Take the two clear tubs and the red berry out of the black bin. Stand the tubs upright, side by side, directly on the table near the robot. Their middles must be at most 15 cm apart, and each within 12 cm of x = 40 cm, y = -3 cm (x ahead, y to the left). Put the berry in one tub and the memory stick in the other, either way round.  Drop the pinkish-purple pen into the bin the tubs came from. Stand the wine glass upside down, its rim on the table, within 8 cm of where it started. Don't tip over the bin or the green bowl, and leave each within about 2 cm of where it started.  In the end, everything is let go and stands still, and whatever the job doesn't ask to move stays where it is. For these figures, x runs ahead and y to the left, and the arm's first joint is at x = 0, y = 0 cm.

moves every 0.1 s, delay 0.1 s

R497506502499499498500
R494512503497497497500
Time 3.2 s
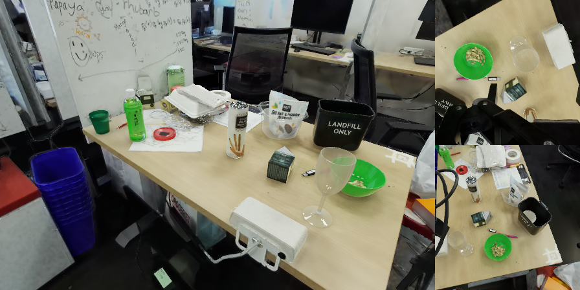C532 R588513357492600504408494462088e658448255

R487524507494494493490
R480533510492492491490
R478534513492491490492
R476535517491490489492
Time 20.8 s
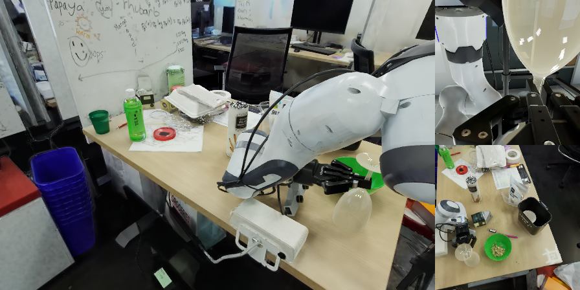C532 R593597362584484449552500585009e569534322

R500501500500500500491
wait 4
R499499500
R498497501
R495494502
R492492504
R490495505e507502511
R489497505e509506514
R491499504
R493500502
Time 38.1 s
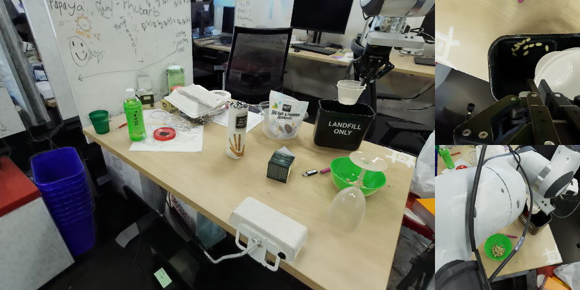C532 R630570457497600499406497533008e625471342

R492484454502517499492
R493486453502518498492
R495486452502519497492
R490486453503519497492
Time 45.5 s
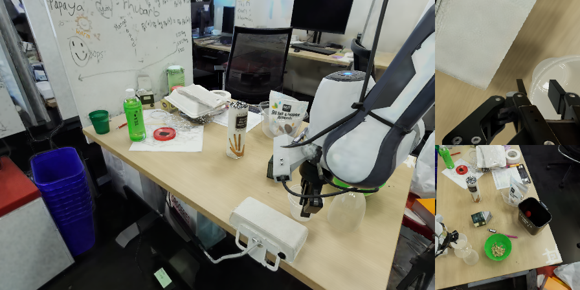C532 R557619361501600507519493598032e594460308

R502498499
R502498499
R502499500
hold
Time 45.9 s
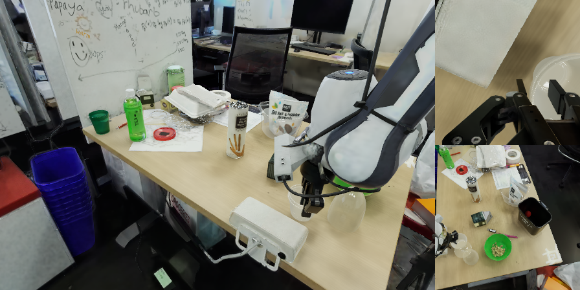C532 R557618361501600507520493598032e595460307

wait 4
R500496500
R500492500
R500480500
R499469500
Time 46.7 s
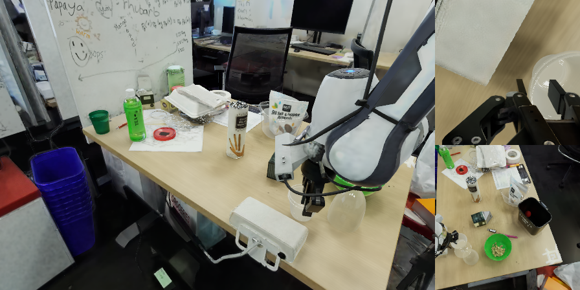C532 R557617361502600507520493598032e596458306

R503470510498507501492
R507475518496512502492
R510491525495515502494
R510504529494516502500
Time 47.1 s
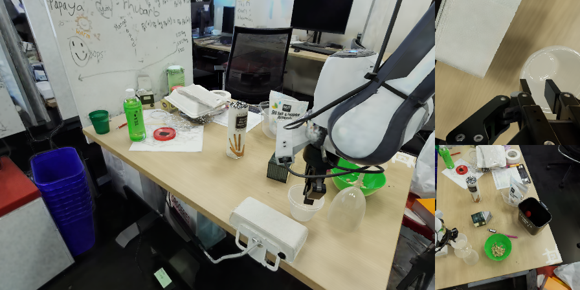C532 R559609364501600504527496596024e600455305

R504517523495512501500
R498525516497506501500
R494529509
R493529506
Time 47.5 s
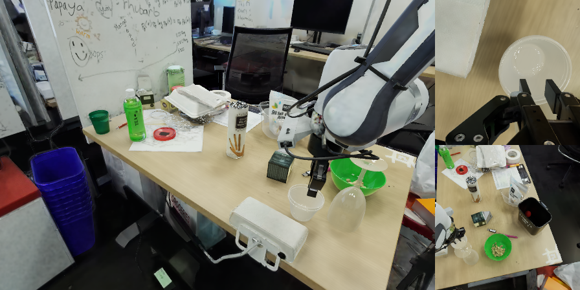C532 R562612368501600500537500593025e601456308

R492526507
R493523510
R493521511
R494519511
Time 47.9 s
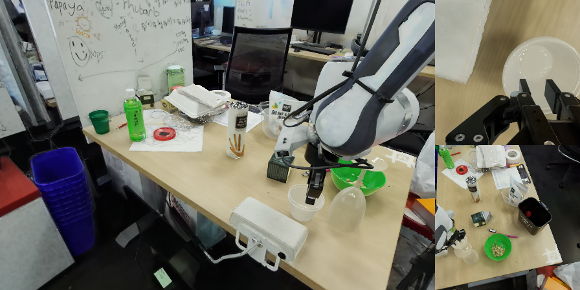C532 R562616368501600499538501593025e598459311

R494518510
R494518510
R494516510
R494513510
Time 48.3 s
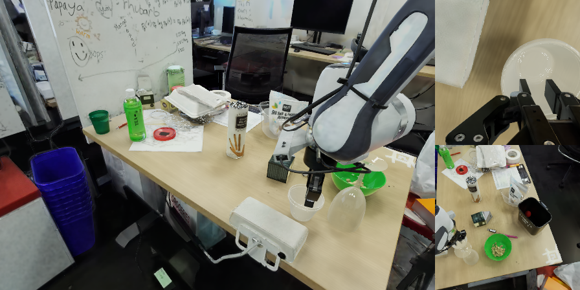C532 R562619368501600499537501593025e596461312

R494511509
R494510509
R494509509501499502540
R494509509501499502540
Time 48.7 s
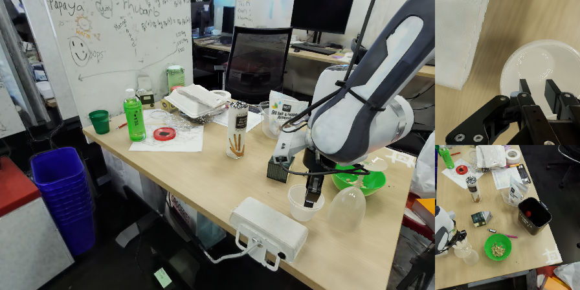C532 R561619368501600499537500593027e596461313

R495509508501500501539
R497507506501500500530
R498504503500500500520
R499503500500500500516
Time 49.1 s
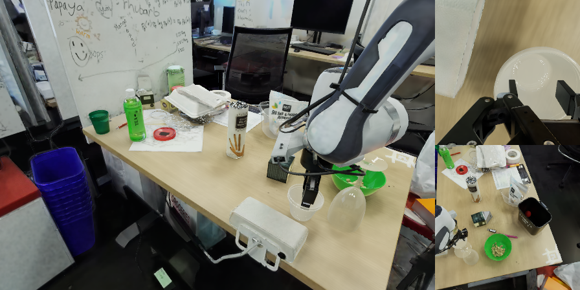C532 R560621370500600500537500593049e595463314

R500503500500500500516
R500503499500500500516
R500503499500500500516
R500503499500500499516
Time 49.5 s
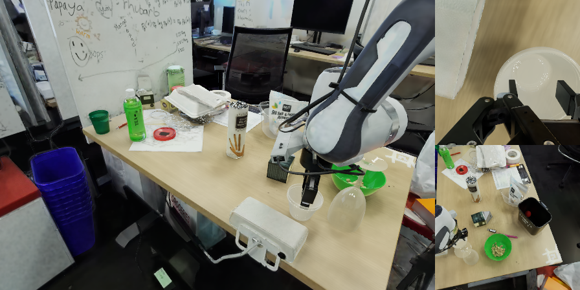C532 R560621371500600500537500593049e595463314

R500503499500500499516
R500503499500500499516
R500503499500500499516
R500503499500500499516
R500503499500500499516
R500503499500500499516
R500503499500500499516
R500503499500500499516
R500503499500500499516
R500503499500500499516
R500503499500500499516
R500503499500500499516
R500503499500500499516
R500503499500500499516
R500503499500500499516
R501501498500500499516
R502499497500500499516
R504493495500500499516
R506486492500500499516
R507473492500500499516
R508460491500500499516
R508445490500500499516
R508433486499501499516
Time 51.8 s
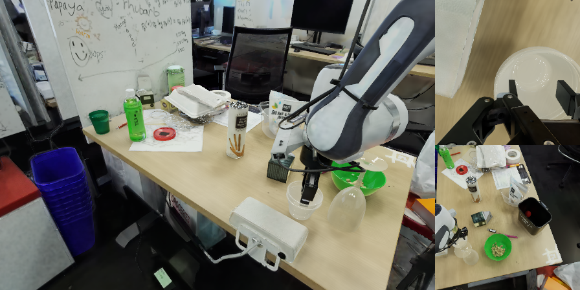C532 R560617372500600501536499593050e597460312

R508437475498497499516
R508446463498492500516
R509463449498485499516
R510478439498480499516
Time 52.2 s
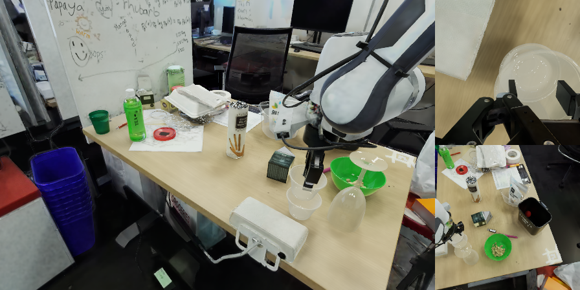C532 R558603369499600502528498596050e605453305

R511486449498484498515
R514490451498481499515
R516491455499478500515
R522492457499474500515
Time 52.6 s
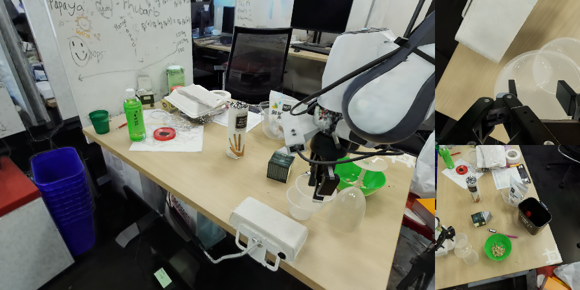C532 R559602356501600500510500600050e609449300

R528493458500472501515
R533495462500472501515
R536497465500473501515
R532508471500478501515
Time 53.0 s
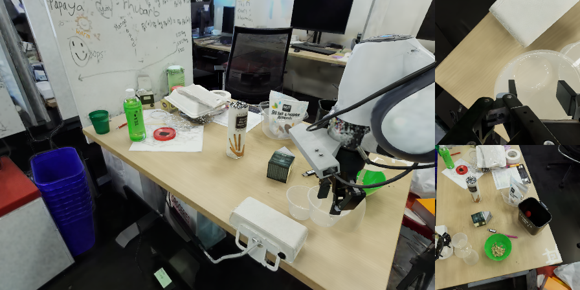C532 R565604347501600500483500598050e612448298

R526519477500483501515
R518527483500490501515
R512531489499495500515
R509530493500498499515
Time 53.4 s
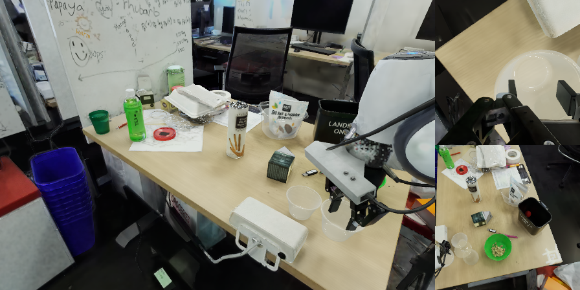C532 R570610342499600500470500595050e610449299

R507526496500499499515
R504517498500499500515
R502512499499499500515
R501509500499500500515
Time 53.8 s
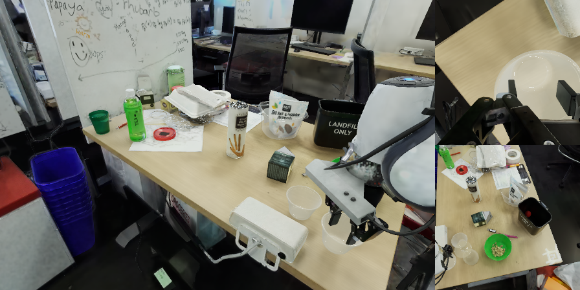C532 R571618341500600500469500595050e604453304

R501507500500500500515
R501507500500500500515
R502507499500500500515
R502505499500500500515
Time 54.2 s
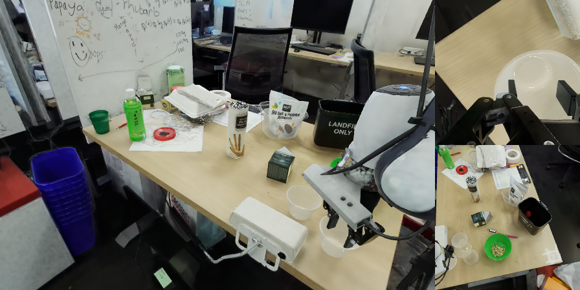C532 R571621342500600500469500595050e601455307

R502504499500500500515
R502503499500500500515
R502501499500500500515
R502500499499500500515
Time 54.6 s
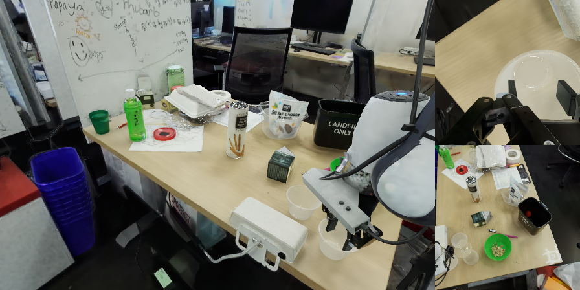C532 R571623342500600500469500595050e600457308

R502500499500500500515
R502500499500500500515
R502500499500500500481
R502500499500500500481
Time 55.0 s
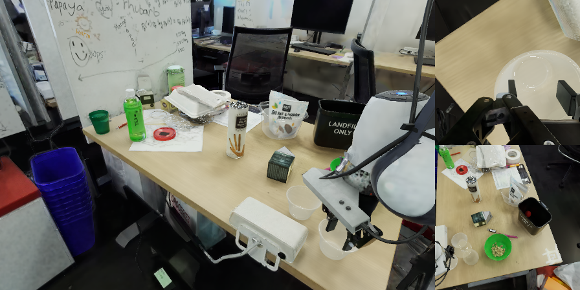C532 R571623342500600500469500595050e600457309

R502500499500500500481
R502500499
R502499498500500500488
R501497499
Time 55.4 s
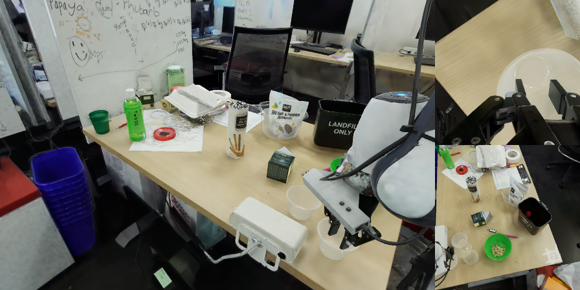C532 R572623342500600500469500595031e600457309

R500496499
R500500500
hold
hold
hold
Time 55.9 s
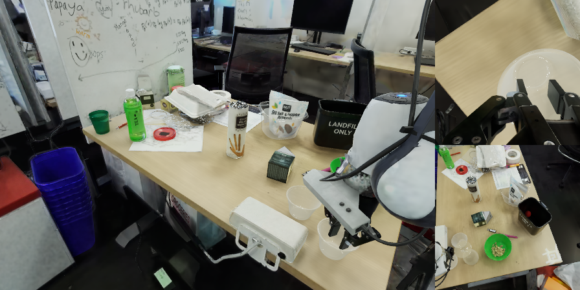C532 R571623342500600500469500595031e600457309

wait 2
R501494499
R501489500
R500473500
R499458501
R492451508
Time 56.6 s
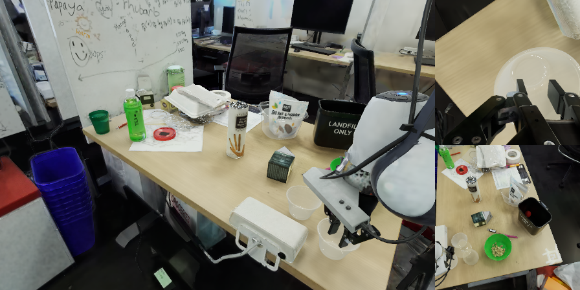C532 R571619344500600501468499595031e603455306

R485450513499499500500
R479461520
R475473527498500499500
R474484532
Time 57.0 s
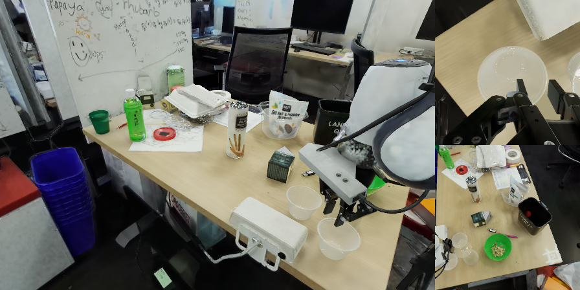C532 R566609350498600502467498594031e607451302

R474492537498500497500
R476496541499499497500
R480500541499499496500
R488502546499498496500
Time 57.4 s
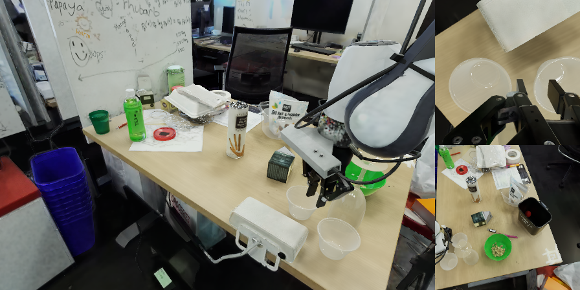C532 R558606360497600501467498594031e606452304

R494502549499498496500
R498502545499498496500
R507501545498498497500
R513501545498497497500
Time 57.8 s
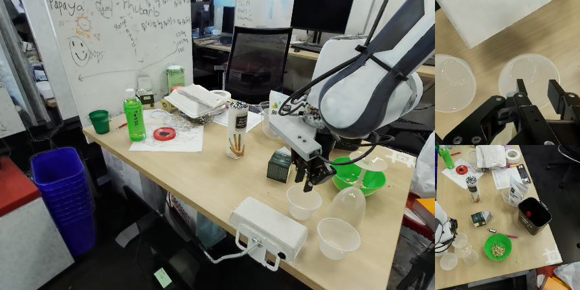C532 R556606374498600501466498594031e603455310

R516501543498497497500
R520500543498498497500
R522500543498498497500
R523501543498498497500
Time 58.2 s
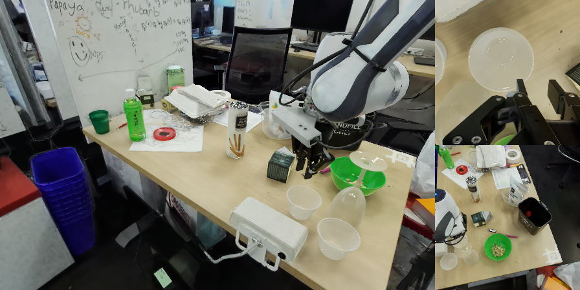C532 R563606387498600501464498593031e604458315

R524501544498498497500
R524501544498498498500
R524501543498498498500
R523504541498498498509
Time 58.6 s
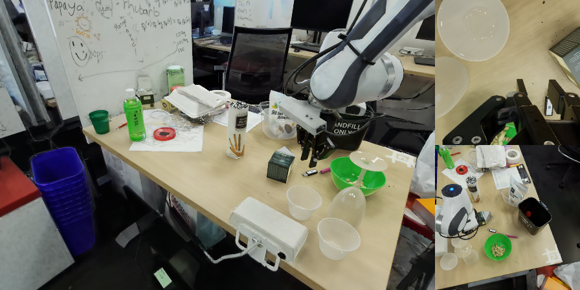C532 R569606398498600502462498593031e605460320

R521507536498499498509
R517508531498499498507
R514509525498499498500
R510507520498499498500
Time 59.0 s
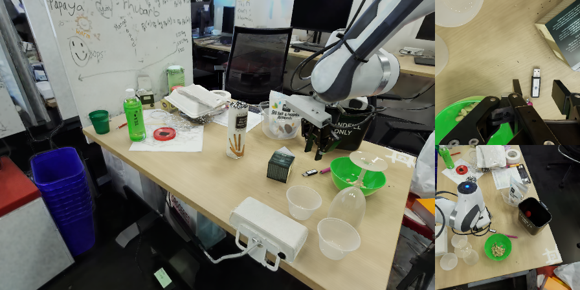C532 R576608408499600502461498592041e605464326

R508507516497499498500
R506506512497499499500
R505505510
R505504509
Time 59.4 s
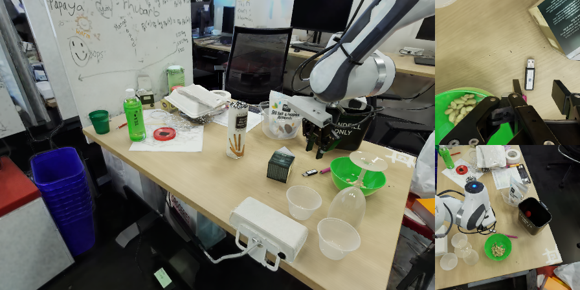C532 R578610412499600502460498592041e605466329

R504504508
R503504507
R502504506
R501502504
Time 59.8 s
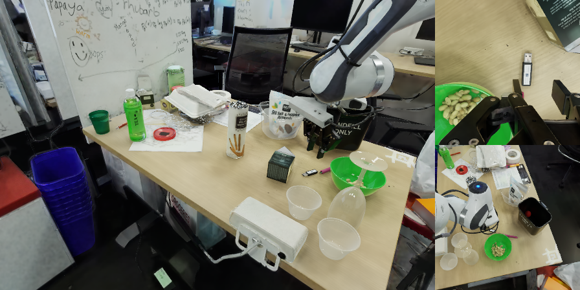C532 R580611414499600502460498592041e605467330

R500501502
hold
hold
hold
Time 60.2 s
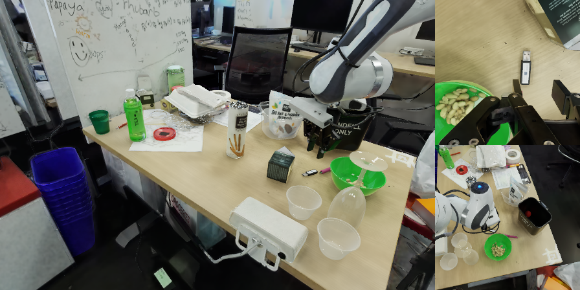C532 R580612415500600501460499592041e605468331

hold
hold
hold
hold
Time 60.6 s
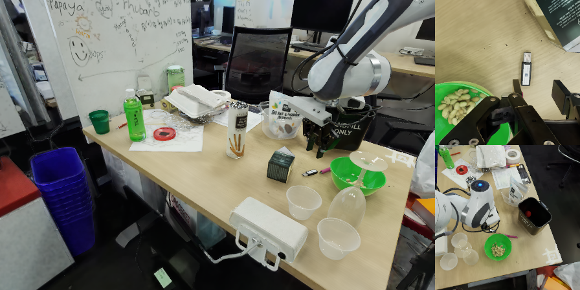C532 R580611415500600499460500592041e605468331

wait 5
R500505501
R500512501
R500525502
R499534504
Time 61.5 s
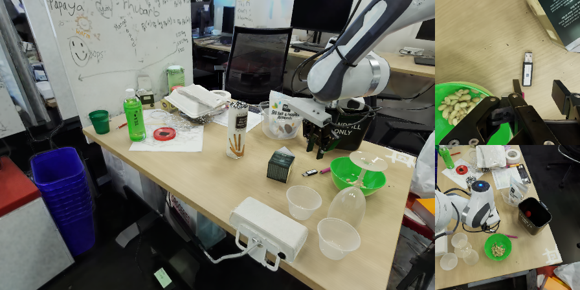C532 R580614414500600498460502592041e604470332

R498535505
R497534506
R496529506
R496524505
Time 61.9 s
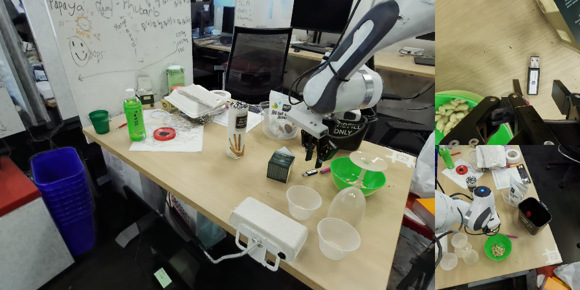C532 R581623414501600497461503592041e602475336

R496517505503499501500
R496514504503499501500
R497511503
R497511503
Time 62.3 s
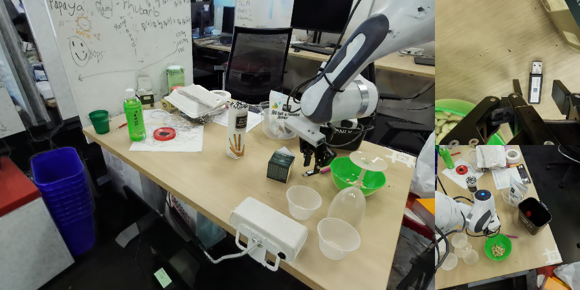C532 R581628414502600498460503592041e601478338

R497511502
R497509503
R497508503
R497508503
